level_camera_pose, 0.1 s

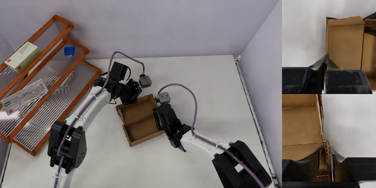R 101 896 346, -19 67 72, 95 -5 29, 27. L -16 862 416, 64 75 18, 39 -10 -92, 2. Camera 918, 1 89 46, 100 -1 0
R525724336481567572595495529027 L496715354564575518539490408002

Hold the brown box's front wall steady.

R525724336481567572595495529028 L496704354561574530539506408000
